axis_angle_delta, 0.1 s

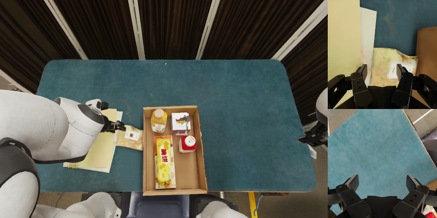R 332 -458 321, 0 0 -100, -85 53 0, 85. L 346 221 46, 4 -40 -91, 10 -91 41, 55. Camera 154 -7 870, 36 2 -93, 7 -100 1

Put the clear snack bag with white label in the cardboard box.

right position: 0.0 0.0 0.0; gripper: 8.5
left position: 0.2 -0.1 0.1; rotation: -0.68 -0.73 -0.01 0.1; gripper: 5.5
